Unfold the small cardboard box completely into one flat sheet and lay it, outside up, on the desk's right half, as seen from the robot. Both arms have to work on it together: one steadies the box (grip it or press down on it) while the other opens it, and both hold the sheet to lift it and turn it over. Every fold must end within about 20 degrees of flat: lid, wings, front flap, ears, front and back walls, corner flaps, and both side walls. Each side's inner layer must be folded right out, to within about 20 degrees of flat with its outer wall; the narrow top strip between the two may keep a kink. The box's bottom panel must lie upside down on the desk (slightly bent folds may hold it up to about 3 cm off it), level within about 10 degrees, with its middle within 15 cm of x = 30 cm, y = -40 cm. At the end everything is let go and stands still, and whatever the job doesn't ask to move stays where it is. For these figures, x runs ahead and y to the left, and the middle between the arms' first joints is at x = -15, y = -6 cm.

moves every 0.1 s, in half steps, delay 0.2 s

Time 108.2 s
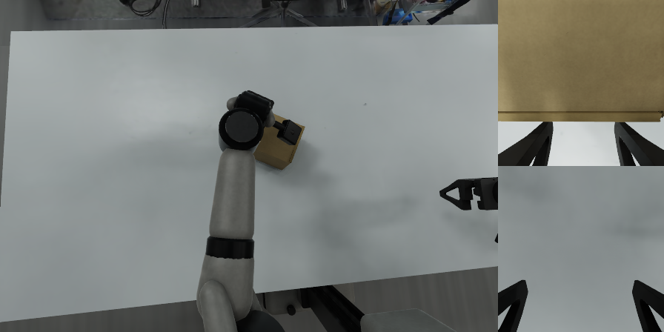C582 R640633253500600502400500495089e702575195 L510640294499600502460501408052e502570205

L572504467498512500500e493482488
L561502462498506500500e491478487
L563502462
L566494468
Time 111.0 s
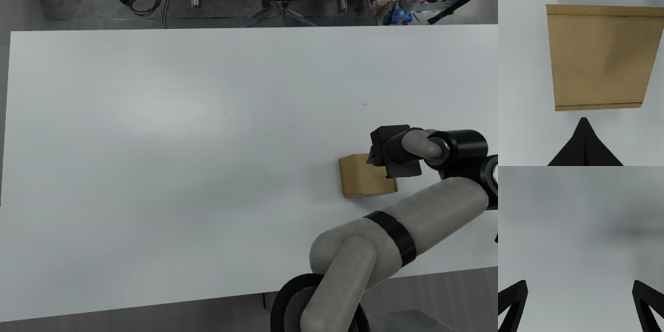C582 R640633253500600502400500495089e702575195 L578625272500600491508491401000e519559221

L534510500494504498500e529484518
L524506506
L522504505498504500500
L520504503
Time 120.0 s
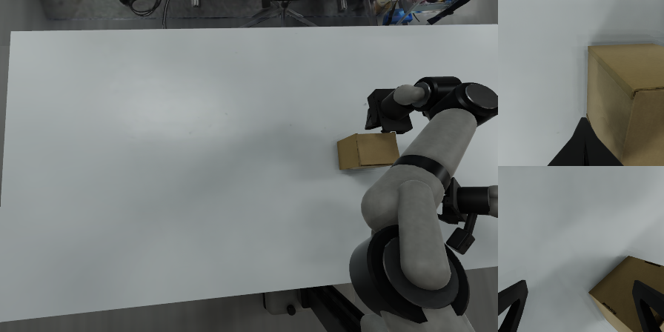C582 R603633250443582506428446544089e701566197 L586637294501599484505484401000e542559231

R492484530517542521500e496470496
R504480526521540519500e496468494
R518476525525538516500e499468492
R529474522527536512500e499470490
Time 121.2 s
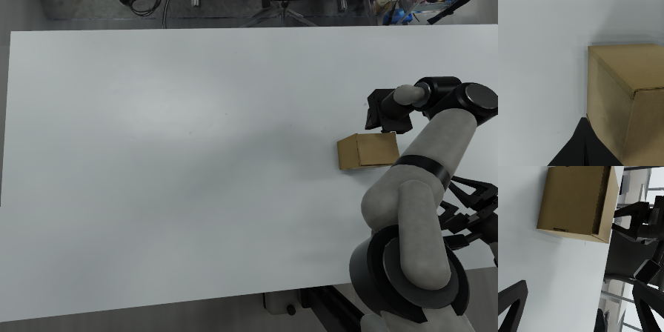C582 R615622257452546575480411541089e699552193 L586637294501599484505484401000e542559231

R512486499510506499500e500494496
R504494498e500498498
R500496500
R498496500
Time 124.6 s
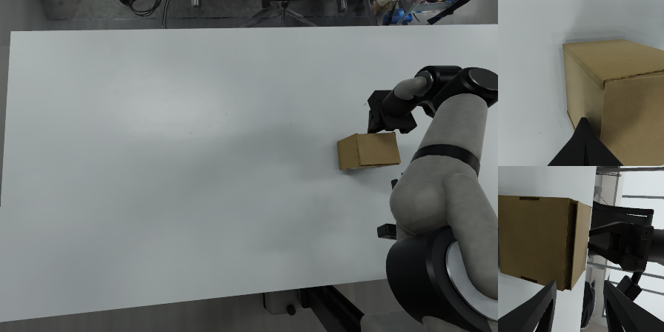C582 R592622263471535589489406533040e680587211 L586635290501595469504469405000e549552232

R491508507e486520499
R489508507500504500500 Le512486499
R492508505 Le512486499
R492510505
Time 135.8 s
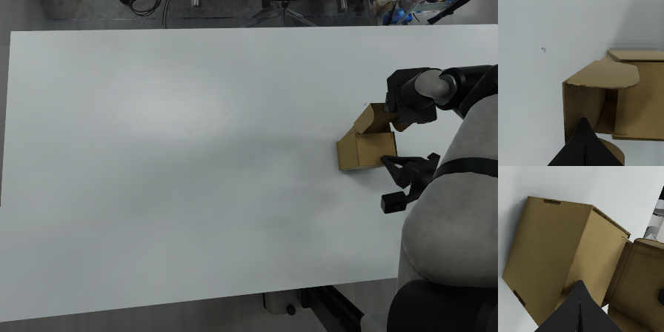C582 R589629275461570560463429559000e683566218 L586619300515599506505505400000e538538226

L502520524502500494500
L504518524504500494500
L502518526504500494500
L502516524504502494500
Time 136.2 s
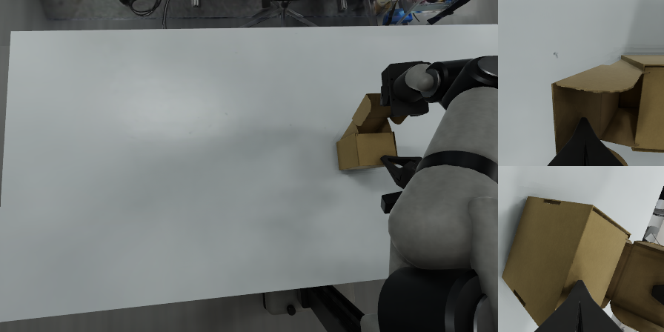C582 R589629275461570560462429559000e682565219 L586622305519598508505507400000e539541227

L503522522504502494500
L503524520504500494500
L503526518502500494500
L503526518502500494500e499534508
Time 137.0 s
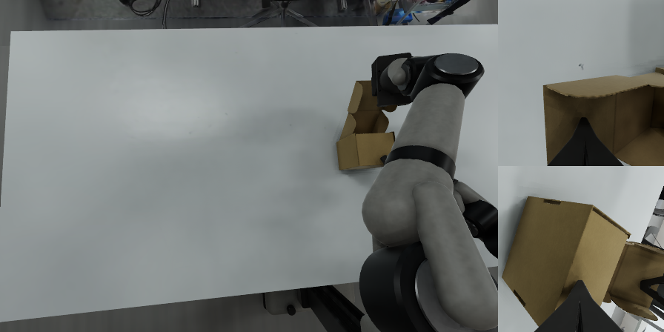C582 R589629275461570560462429559000e682564219 L587629314527595514504513401000e540550230

L505526512504500494500
L503530512504502494500
L501532512504502494500
L501532512504500494500
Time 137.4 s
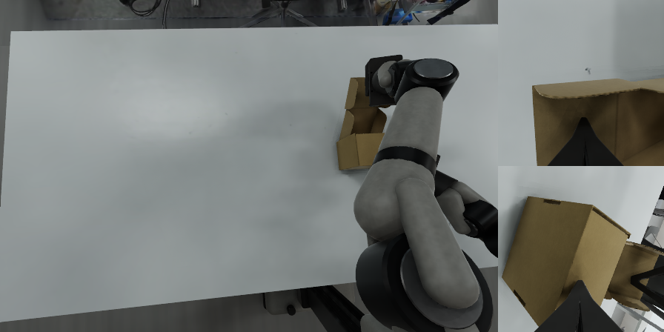C582 R589629275461570560462429559000e682563219 L588634317530594516504516401000e541554231

L501532512504500494500
L503526508
L502526506502500496500
L506526504502502494500
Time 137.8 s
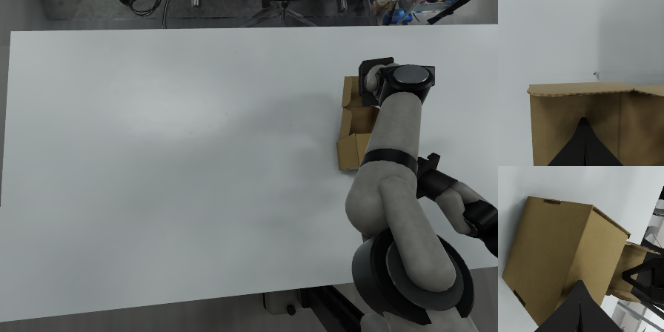C582 R589629275461570560462429559000e682563219 L588639320534592519505518402000e543559232

L504530502502502494500
L500530502
L500526502502500496500
L504520502
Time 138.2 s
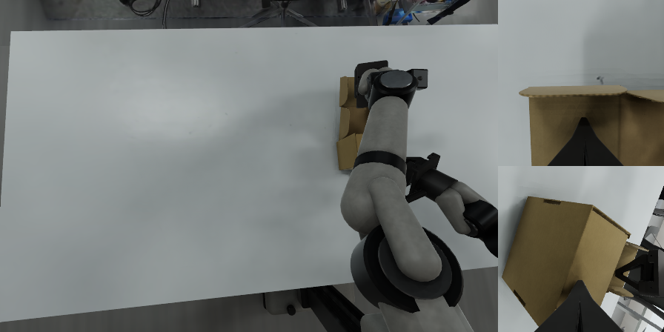C582 R589629275461570560462429559000e682563219 L588643321537591520504520402000e544562232

L502520500502500496500
L500518502
L500516500502500498500
Re494492506 L498514500
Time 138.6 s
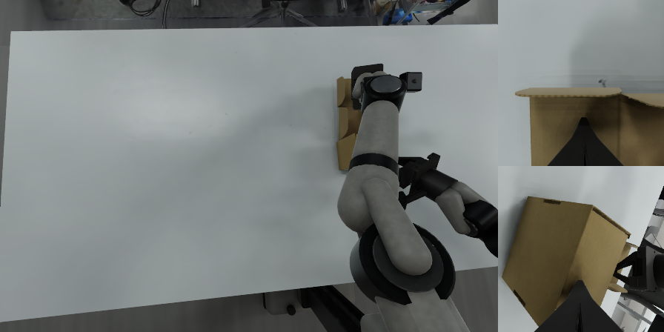C582 R589629275461570560462429559000e682563220 L589646321539589522505522403000e544564232

Re494490506 L502514498502502498500
L500516500
L500516500
L500514498500500498500
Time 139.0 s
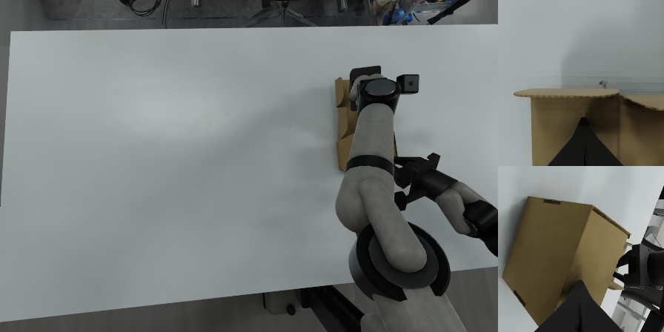C582 R589629275461570560462429560000e681562220 L589648322540589523504523403000e545566232

L502514498e492516497
L500514498502500498500
L500518494
L498518496500500498500
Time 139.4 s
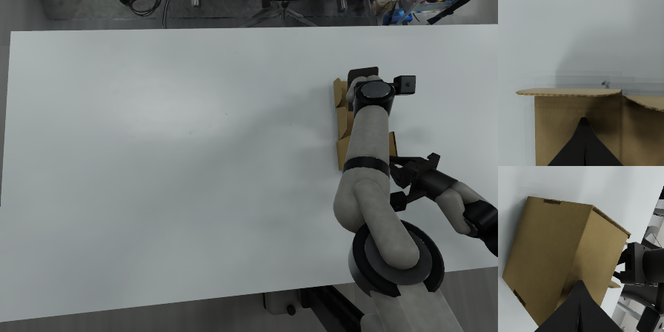C582 R589629275461570560462429560000e681562220 L590649322542588524504524403000e545568232

L496516498
L494516498502500498500
L498510500
L498508498
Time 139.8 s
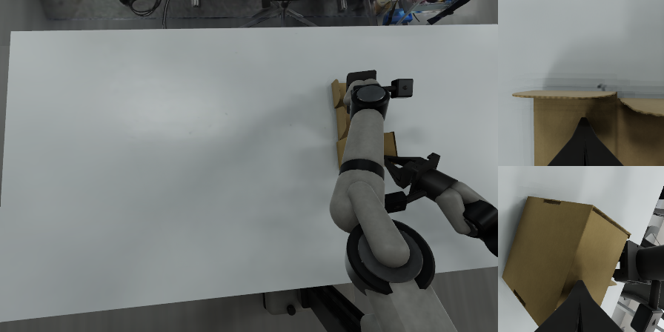C582 R589629275461570560462429560000e681562220 L590652322543587524504525403000e545570232

L496506500
L496504500
L496504500
L496504498
L496504500
L498504500
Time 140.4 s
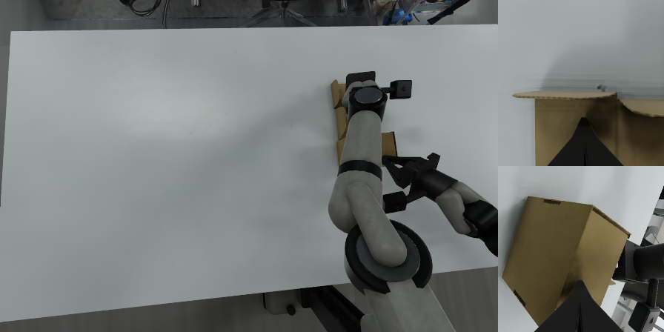C582 R589629275461570560462429560000e681562220 L590653321543587525504525403000e545570232

hold
hold
hold
R500498502500488496500
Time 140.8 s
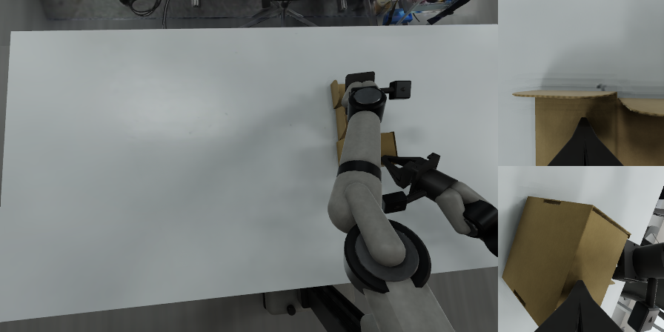C582 R589629275461570560462429560000e681561220 L590653322543587525504526403000e545570232

R500494504499476492500
R504488506497472490500
R509486513499474490500
R508480527501472492500
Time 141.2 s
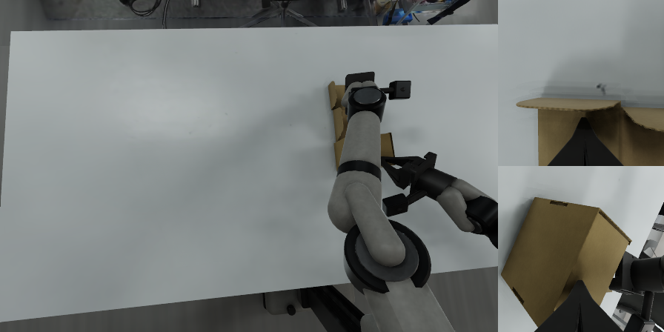C582 R587629273456573551452432555000e682558220 L589653321543587525504526403000e545571232

R508476537503470492500
R508476537505480492500
R506474538505480492500
R499472540502472494500
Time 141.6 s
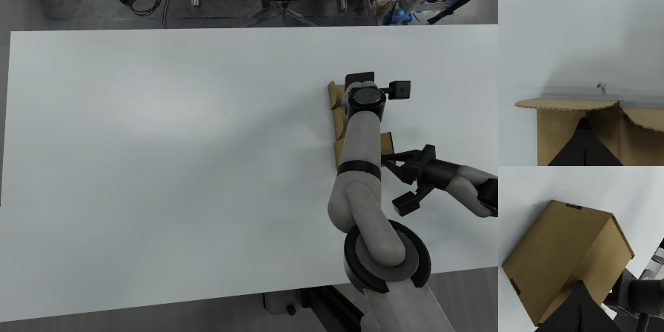C582 R588629275451578539438437547000e682553219 L589653322543587525504526403000e545571232

R501470540504476494500
R496474536504478494500
R492478532502474494500
R494476538504476494500
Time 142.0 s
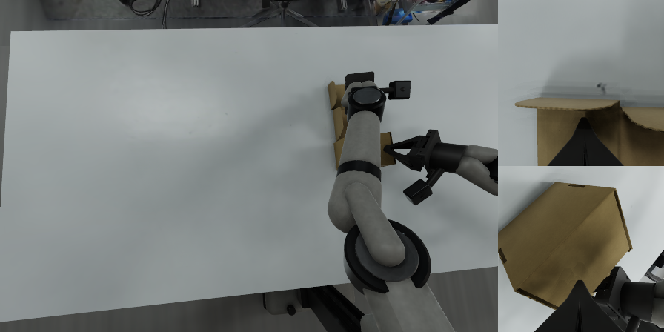C582 R589628280449581529428442537000e681551220 L589653322543587525504526403000e545571232

R496476536504478496500
R494482530504478496500
R494482530504480496500
R494484528504482496500
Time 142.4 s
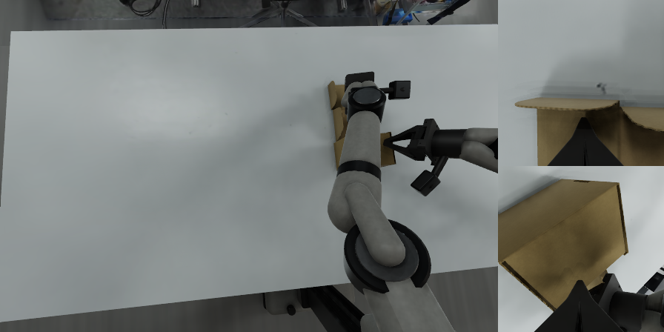C582 R589627284449584519420445525000e677551224 L589653322543587525504526403000e545571232

R492484526504484496500
R494484524504486498500
R495486522502486498500
R494486524504488498500
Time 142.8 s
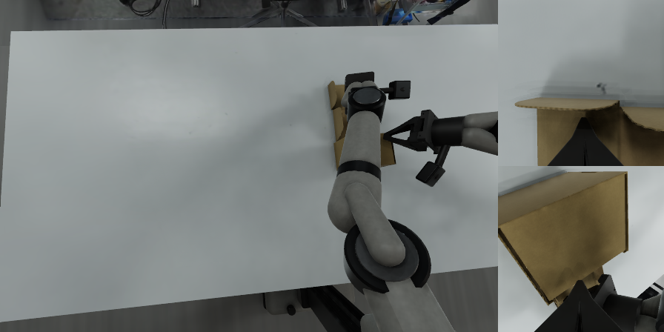C582 R589626287449585513416448516000e674552227 L589653322543587525504526403000e545571232

R495486522504490498500
R495488518502488498500
R497488518504492498500
R495488518504492498500
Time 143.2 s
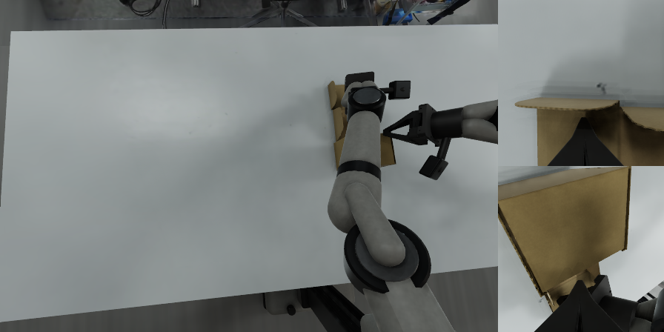C582 R589626289450586508414450509000e670553229 L589653322543587525504526403000e545571232

R495492516502490498500
R495492520504488498500
R495492518504488500500
R495492518502488500500
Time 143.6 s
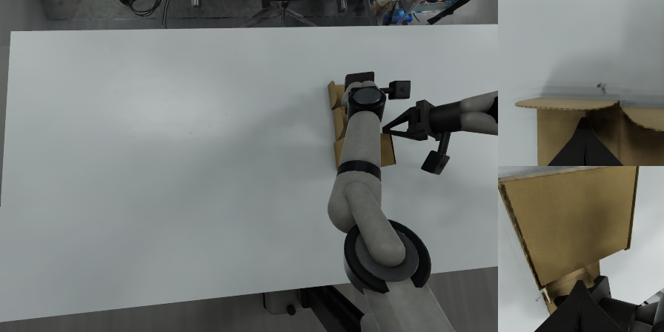C582 R589627291452588504412452504000e666554231 L589653322543587525504526403000e545571232

R495492520502490500500
R493492518502490500500
R491492511502494500500
R493488510
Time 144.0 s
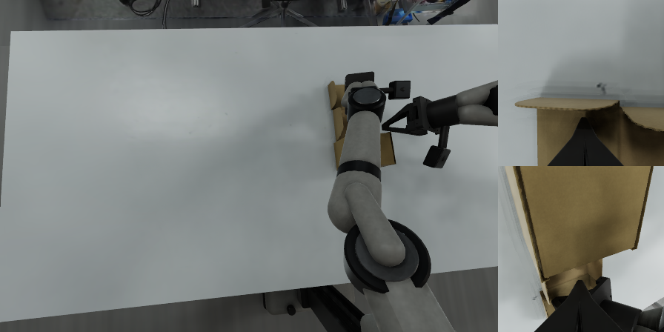C582 R589628293454589499411454497000e663556234 L589653322543587525504526403000e545571232

R495486508
R497488510
R497488510
R497490508
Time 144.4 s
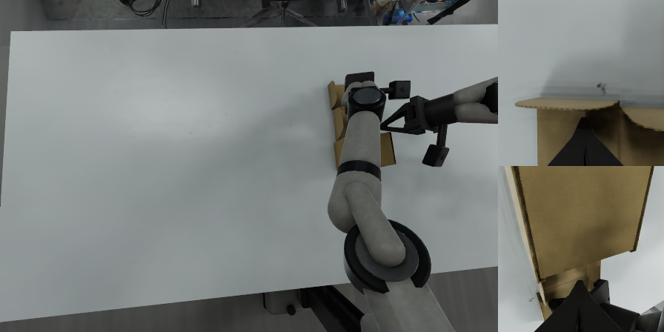C582 R588628293454589499411454497000e661556234 L589653322543587525504526403000e545571232

R500494504
R502496504
hold
hold
hold
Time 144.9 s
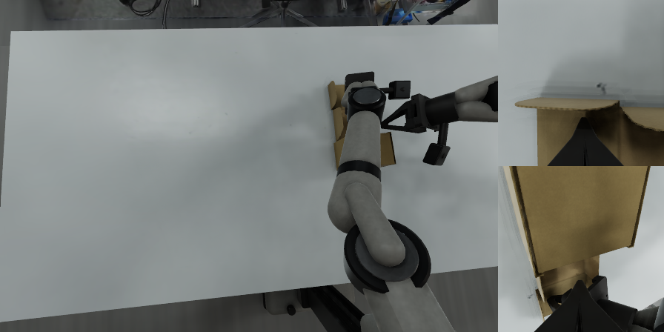C582 R588627294453588500412453497000e661556234 L589653322543587525504526403000e545571232

hold
L500504500
L500508500
L502508498
L504510498
L504514496
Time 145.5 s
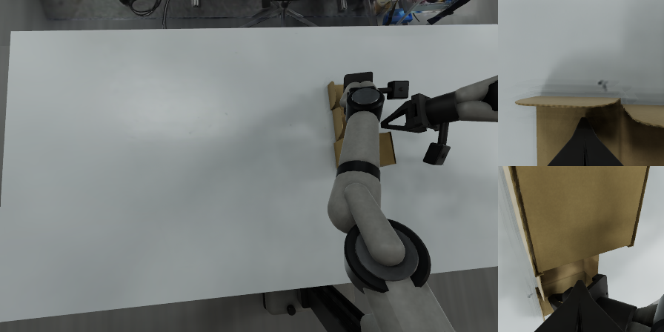C582 R588627294453588500412453497000e661556234 L589654322543587525505526403000e545571232

L504514494
L502512494
L502512494
L502512494
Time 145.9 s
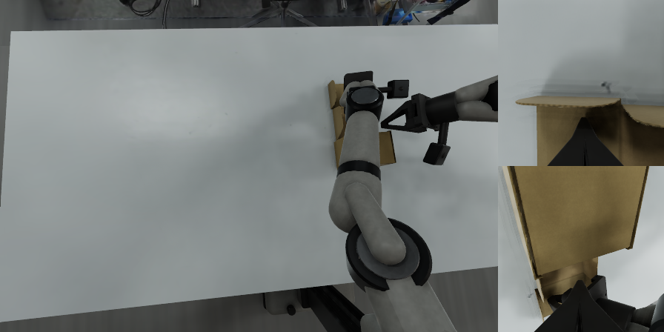C582 R588627294453588500412453497000e661556234 L589654323543586526505526404000e546571232

L500512494
L501512492
L501512492
L501512492
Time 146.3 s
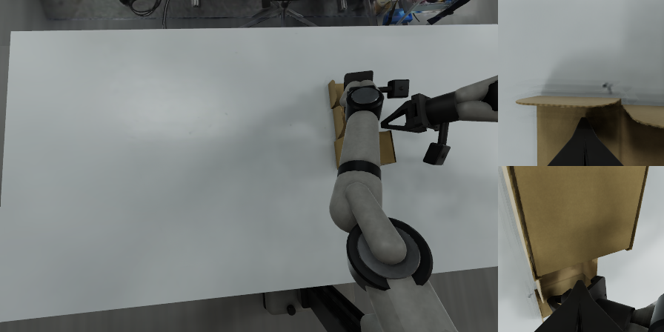C582 R588627294453588500412453497000e661557234 L589654323543586526505527404000e546571232

L501512492
R494510498 L501512492
R488522497 L501512492
R482526495500498502500 L501510492
R482520493 L501512492
R490520495 L503512492
R494526498500500500500 L503510492
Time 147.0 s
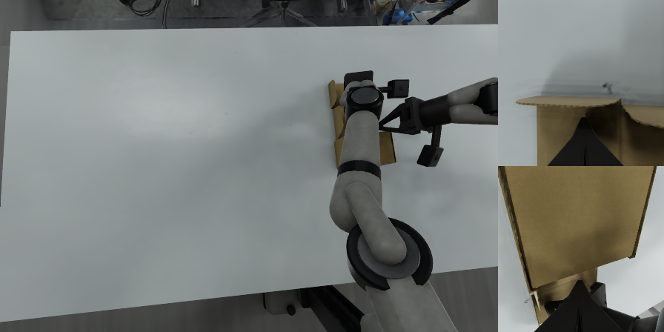C582 R586630293453588499412453495000e660558235 L589654323543586526505527404000e546571232

R492532493 L501512492
R492524493 L501512492
R497508482 L501510492494498502500
R498498472498498498500 L501512492492496501500
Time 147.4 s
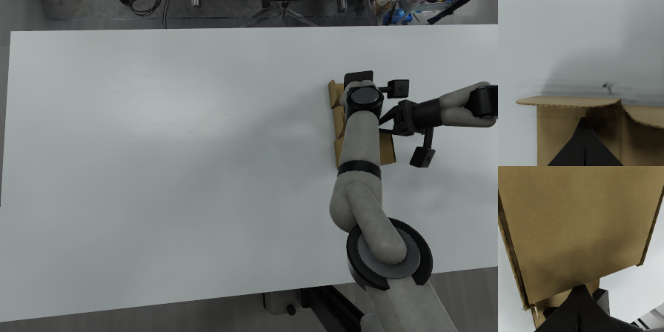C582 R585633294453588501412453494000e660560235 L589654323543586526505527404000e546571232

R500492464 L502510494490496503500
R504496474 L503510492492498503500
R508498476 L501510492492498503500
R508496472498500496500 L499510492492498503500
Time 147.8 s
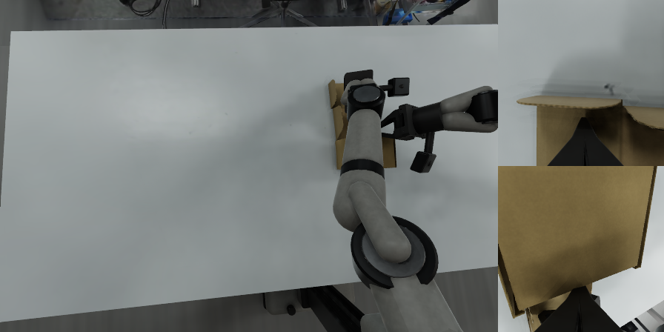C582 R584631290452588501412452494000e662558234 L589654323542587524506524403000e548571233

R508496466498498494500 L501510492490498505500
R508500474498498494500 L501510492492500505500
R508500474 L499510488492500505500
R508500470 L499510486492498505500
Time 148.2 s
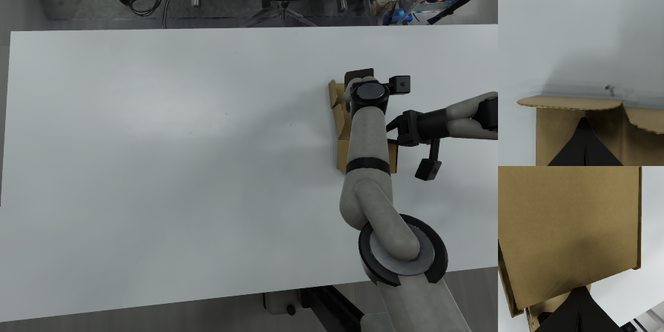C582 R584628286454589501412454493000e665555232 L590654323541589521507521402000e550570233

R508500464496500496500 L499510484490498505500
R508502470496500494500 L499510486490500503500
R508504468 L499510482490500505500
R508504466 L499510480490498505500
